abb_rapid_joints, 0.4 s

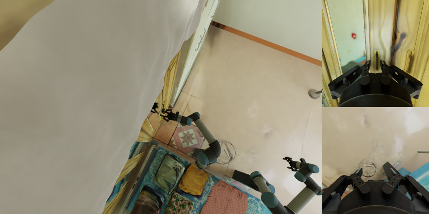R joints -204 -118 115 -90 -89 17, 334 -347 330, 4 0 -100, -66 -75 -2, 85. L joints -123 -72 84 -192 -46 0, 121 1097 599, -19 98 0, 98 19 0, 34. Camera -145 970 1927, 23 12 -97, 48 -88 0
T_ROB_R: MoveAbsJ [-204.2,-117.6,115.2,-89.7,-89.1,17.4], vmax, fine, tool0;
T_ROB_R: g_MoveTo 84.9;
T_ROB_L: MoveAbsJ [-122.8,-71.9,84.4,-192.4,-46.3,0.0], vmax, fine, tool0;
T_ROB_L: g_MoveTo 34.0;

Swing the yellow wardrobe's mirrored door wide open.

T_ROB_L: MoveAbsJ [-122.6,-71.3,83.6,-192.2,-46.6,0.0], vmax, fine, tool0;
T_ROB_L: g_MoveTo 33.6;
